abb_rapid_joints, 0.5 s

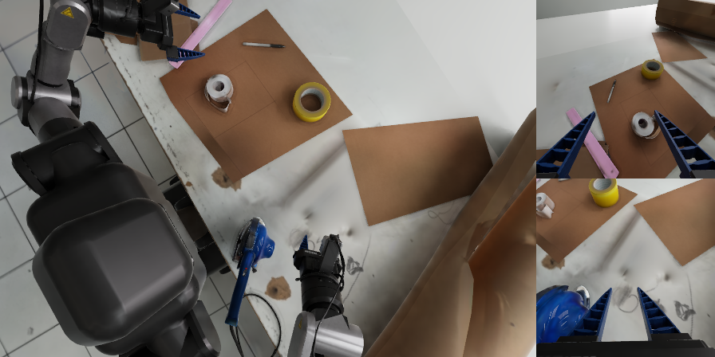R joints -3 -99 -1 -131 82 -49 86, 337 -226 139, 33 43 -84, 71 -70 -7, 46. L joints 16 52 54 -121 -86 -77 -67, 345 412 222, 76 -32 -57, -38 -92 1, 101. Camera 285 -51 933, 4 6 -100, 86 -51 0
T_ROB_R: MoveAbsJ [-2.9,-98.9,-1.1,-131.4,82.0,-48.5,85.6], vmax, fine, tool0;
T_ROB_R: g_MoveTo 45.7;
T_ROB_L: MoveAbsJ [15.9,52.2,54.2,-120.7,-85.6,-77.3,-66.6], vmax, fine, tool0;
T_ROB_L: g_MoveTo 101.0;

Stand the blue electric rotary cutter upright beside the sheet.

T_ROB_R: MoveAbsJ [0.5,-118.3,-10.5,-132.0,64.8,-52.4,88.2], vmax, fine, tool0;
T_ROB_R: g_MoveTo 46.1;
